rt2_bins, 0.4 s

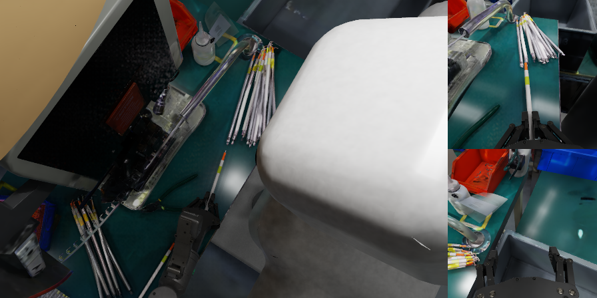R 267 -433 159, 77 31 -56, 39 -92 3, 72. L 173 101 45, 18 -89 -42, -97 -24 10, 6. Camera 126 115 871, 10 -15 -98, -84 -54 0

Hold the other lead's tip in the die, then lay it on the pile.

0 128 128 128 128 128 128 0 137 136 139 117 145 179 255
